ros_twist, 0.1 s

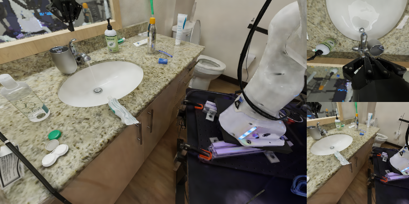R 744 -184 188, 24 -11 -96, 38 92 -1, 0. Camera 301 339 355, 9 -70 -71, -98 -17 5

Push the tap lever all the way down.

twist: {linear: {x: 0.014, y: -0.006, z: -0.019}, angular: {x: 0.00, y: 0.00, z: 0.00}}
gripper: {position: 0.000}
